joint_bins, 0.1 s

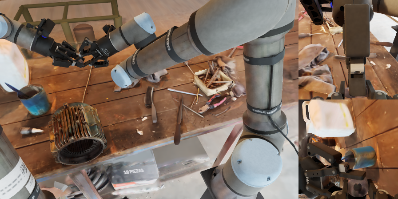R joints -55 -113 -109 6 124 68, 559 64 247, 23 84 -50, -14 -48 -87, 34. L joints -84 -111 -89 -98 40 124, 561 69 245, -22 -79 -57, -96 26 0, 35. Camera -127 -3 715, 64 -21 -74, -30 -95 0

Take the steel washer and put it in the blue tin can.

128 128 128 128 128 128 154 128 128 128 128 128 128 1
